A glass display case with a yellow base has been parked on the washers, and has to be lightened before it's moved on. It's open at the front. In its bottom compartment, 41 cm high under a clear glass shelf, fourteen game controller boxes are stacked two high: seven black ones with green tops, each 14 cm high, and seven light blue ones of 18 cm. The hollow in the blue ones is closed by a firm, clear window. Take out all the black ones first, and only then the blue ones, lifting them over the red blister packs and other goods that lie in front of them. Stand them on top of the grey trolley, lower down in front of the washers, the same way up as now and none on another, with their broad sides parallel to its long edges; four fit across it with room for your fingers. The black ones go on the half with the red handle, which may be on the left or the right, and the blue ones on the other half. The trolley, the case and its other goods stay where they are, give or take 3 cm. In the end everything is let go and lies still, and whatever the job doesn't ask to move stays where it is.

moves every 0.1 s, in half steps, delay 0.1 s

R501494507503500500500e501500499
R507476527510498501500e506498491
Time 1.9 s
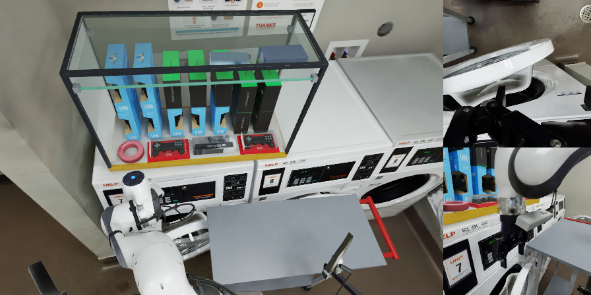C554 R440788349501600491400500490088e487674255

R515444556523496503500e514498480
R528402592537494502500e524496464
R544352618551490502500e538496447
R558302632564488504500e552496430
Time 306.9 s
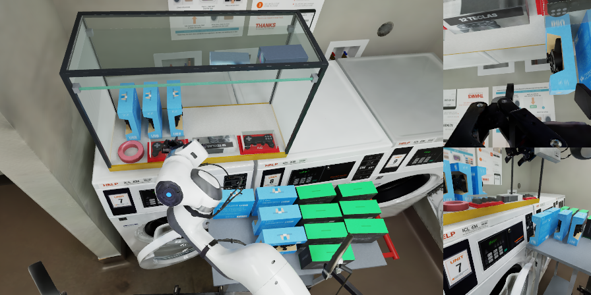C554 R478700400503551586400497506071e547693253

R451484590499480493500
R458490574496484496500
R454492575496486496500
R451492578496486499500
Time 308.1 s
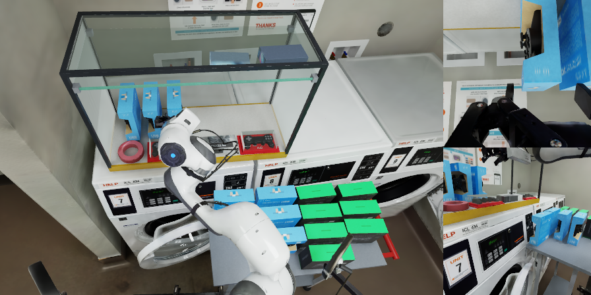C554 R466699428490550586401499489071e536691276

R486500520
R486502520
R486504520
R486504520
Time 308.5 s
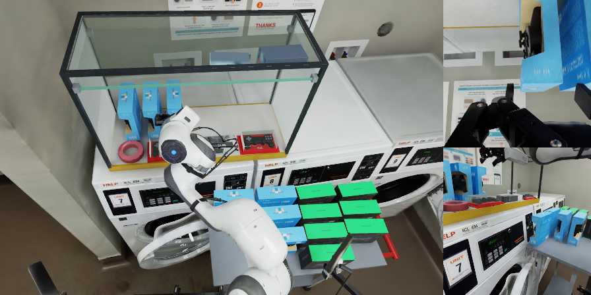C554 R465700430489550586401499488071e535692279

R487504519
R489500514
R489496509
R490494504
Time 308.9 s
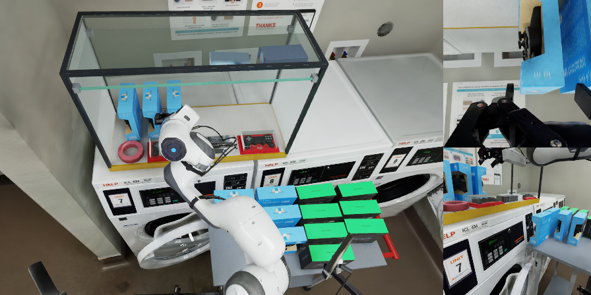C554 R464702433489551586401499488071e534692281

R492494503
R492496503
R492496503
R492496503
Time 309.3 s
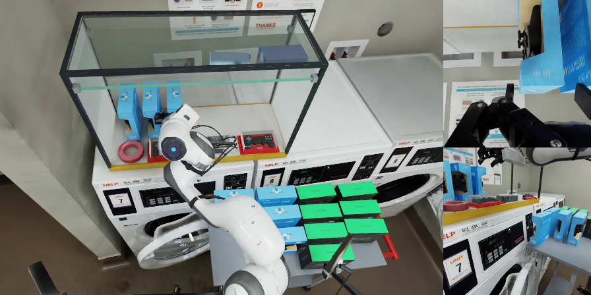C554 R464701433489551585401499488071e533692281

R494498503
hold
hold
hold
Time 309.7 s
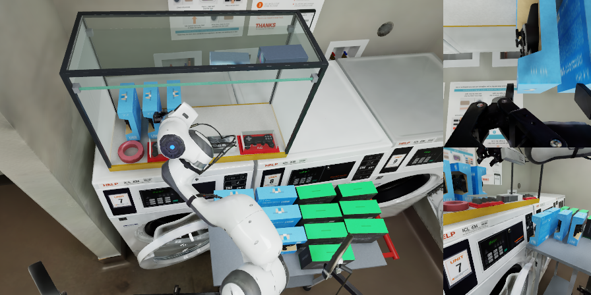C554 R463701433489551585401500487071e532691281

hold
hold
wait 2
R500508503500500500514
R500516508500502500514
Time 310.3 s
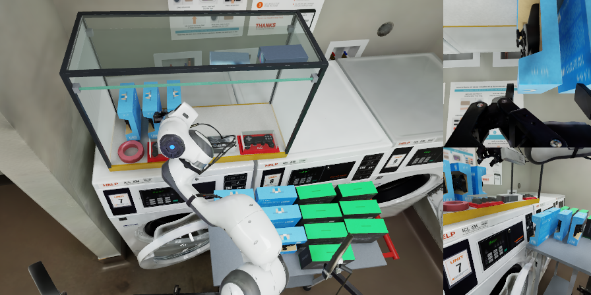C554 R463701434489551585401500487071e532691281

R499518513500502500514
R497518517
R496512518
R496508518
